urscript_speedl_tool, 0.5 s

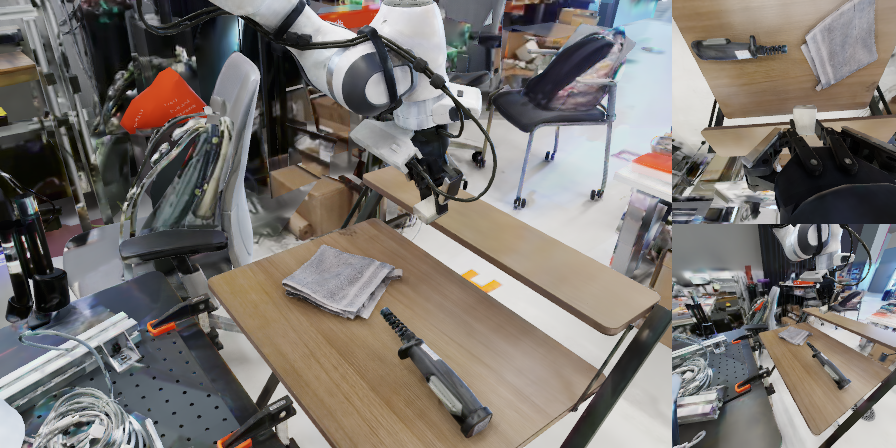R 170 458 811, 21 97 12, -53 1 84, 38. Camera 686, 0 53 85, 100 0 0

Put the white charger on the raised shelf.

speedl(in_tool([-0.103, 0.002, 0.038, 0.00, -0.02, 0.00]), a=5)
rq_move(254)
